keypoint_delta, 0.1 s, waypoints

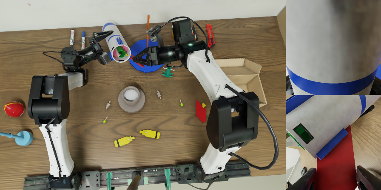R -18 612 369, -92 39 7, 37 76 54, 44. L -119 645 472, 88 -14 44, 34 85 -40, 69. Camera 835, 0 94 34, 100 0 0

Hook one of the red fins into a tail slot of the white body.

R499496499518534526486468480 L497497500484466521511534487
